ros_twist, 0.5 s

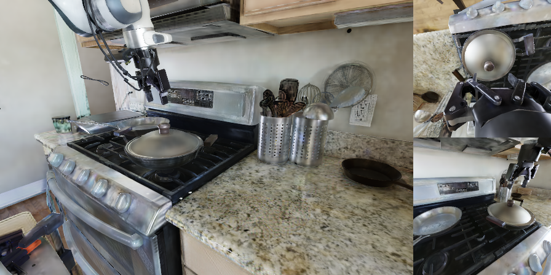R 502 144 248, 17 -3 -99, 13 99 -1, 88. Camera 69 -421 359, 73 61 -32, 63 -77 -2

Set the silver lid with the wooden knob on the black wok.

twist: {linear: {x: 0.000, y: -0.001, z: 0.001}, angular: {x: 0.00, y: 0.00, z: 0.00}}
gripper: {position: 0.088}
